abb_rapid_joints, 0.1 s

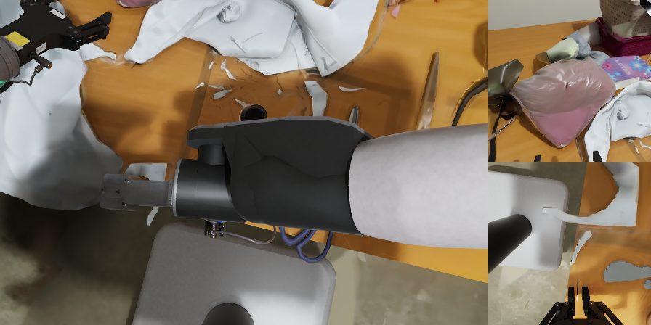R joints 96 -2 -125 -99 95 53 -3, 251 63 10, -1 1 -100, 99 12 -1, 9. L joints 8 19 -19 -117 1 53 -43, 465 305 129, 78 -26 -57, -31 -95 2, 70. Camera 214 9 764, 15 4 -99, 24 -97 -1
T_ROB_R: MoveAbsJ [96.0,-2.2,-124.6,-99.3,94.7,52.8,-2.7], vmax, fine, tool0;
T_ROB_R: g_MoveTo 8.6;
T_ROB_L: MoveAbsJ [8.2,18.7,-19.2,-117.1,1.0,52.8,-42.6], vmax, fine, tool0;
T_ROB_L: g_MoveTo 70.4;

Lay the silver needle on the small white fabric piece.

T_ROB_R: MoveAbsJ [95.4,-2.3,-124.8,-98.8,94.4,52.5,-2.7], vmax, fine, tool0;
T_ROB_R: g_MoveTo 8.2;
